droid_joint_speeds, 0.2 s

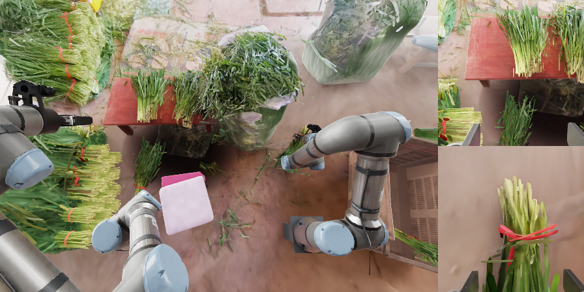R joints -81 -141 -126 18 74 36, 563 -556 83, 38 -23 -89, -50 -86 0, 88. L joints -44 -53 -110 -85 69 42, 378 493 671, 50 1 -87, 0 -100 0, 88. Camera 71 9 1229, 36 0 -93, 1 -100 0

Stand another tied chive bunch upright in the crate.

[0.06, -0.33, 0.01, 0.54, -0.15, -0.07, 0.00, 0.00, 0.00, 0.00, 0.00, 0.00, 0.00, 0.00]
